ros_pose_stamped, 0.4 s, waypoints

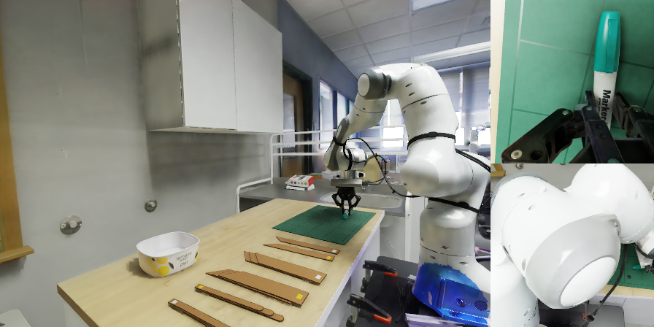R 351 -425 19, 0 0 -100, 99 12 0, 20. Camera 49 797 362, 60 -80 -7, -80 -60 -4
pose: {position: {x: 0.3514, y: -0.4246, z: 0.0192}, orientation: {x: 0.662, y: 0.750, z: 0.000, w: 0.002}}
gripper: {position: 0.0205}

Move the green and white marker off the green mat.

pose: {position: {x: 0.3491, y: -0.4219, z: 0.0683}, orientation: {x: 0.661, y: 0.750, z: 0.000, w: -0.003}}
gripper: {position: 0.0000}
